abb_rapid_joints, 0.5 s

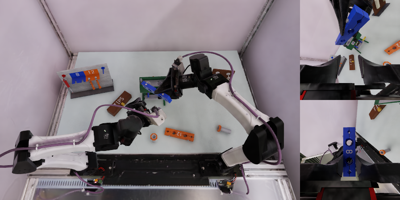R joints 27 83 72 -25 -53 58, 245 -10 301, 7 93 -35, 1 -35 -94, 38. L joints -76 59 45 -6 -47 31, 203 55 274, 87 -45 -23, -46 -55 -69, 60. Camera -179 16 960, 51 2 -86, 1 -100 -1
T_ROB_R: MoveAbsJ [26.8,83.2,71.6,-24.8,-53.5,57.6], vmax, fine, tool0;
T_ROB_R: g_MoveTo 37.8;
T_ROB_L: MoveAbsJ [-75.7,59.2,45.4,-6.1,-46.9,30.6], vmax, fine, tool0;
T_ROB_L: g_MoveTo 60.0;

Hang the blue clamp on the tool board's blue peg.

T_ROB_R: MoveAbsJ [26.8,83.2,71.6,-24.7,-53.5,57.6], vmax, fine, tool0;
T_ROB_R: g_MoveTo 0.0;
T_ROB_L: MoveAbsJ [-79.1,66.4,24.9,51.7,-51.8,74.5], vmax, fine, tool0;
T_ROB_L: g_MoveTo 59.7;
